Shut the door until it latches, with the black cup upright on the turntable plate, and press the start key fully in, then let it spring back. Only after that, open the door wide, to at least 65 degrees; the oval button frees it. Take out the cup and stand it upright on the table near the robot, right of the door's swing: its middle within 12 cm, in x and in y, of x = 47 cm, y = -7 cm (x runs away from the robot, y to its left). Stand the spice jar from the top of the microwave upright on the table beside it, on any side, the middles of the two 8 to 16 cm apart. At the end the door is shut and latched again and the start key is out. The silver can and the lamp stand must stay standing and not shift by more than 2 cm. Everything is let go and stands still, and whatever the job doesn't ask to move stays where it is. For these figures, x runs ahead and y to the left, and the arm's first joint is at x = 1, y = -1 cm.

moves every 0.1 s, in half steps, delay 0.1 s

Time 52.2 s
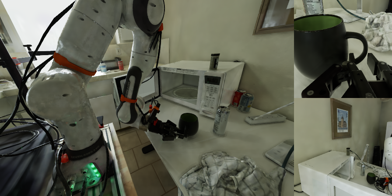C524 R540601361593523470468504405029e494466365

R458406499524532505500
R466374493536542508500
R465354496544548511500
R464342499546550510500
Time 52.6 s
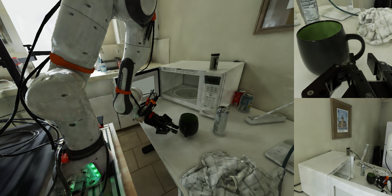C524 R534594365586531460454514412029e486458362

R454350514544548511500
R445366529542544510500
R435386547540542511500
R430404560540542511500
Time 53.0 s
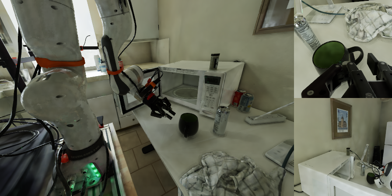C524 R528575372570549448430531435029e459440350

R424414580543544513500
R422418594546546514500
R415414608549550517500
R408412618554554517500
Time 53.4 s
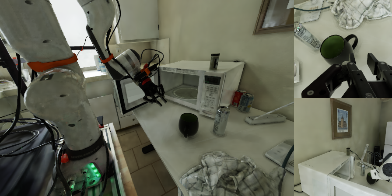C524 R518565385556563447417539459029e445437345

R403408625556556521500
R399406627556558521500
R397406627556560521500
R397408627557562520500
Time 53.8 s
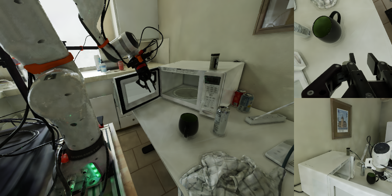C524 R504551409533585459407537502029e437436341

R393412627556564523500
R391414628556564523500
R385426629549558522500
R379436631544552520500
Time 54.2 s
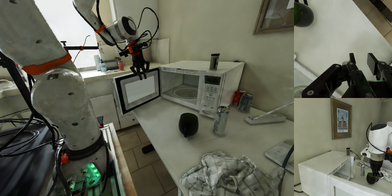C524 R492540428516596478409523535029e434436339

R372458634536542517500
R365476640531534515500
R362496641524528514500
R361506644519524513500
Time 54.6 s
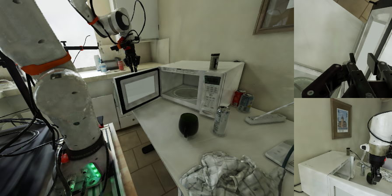C524 R476532448509600495418510557029e435436340

R372514634513516514500
R387518625507512510500
R423544592503506507500
R447568563501504508500
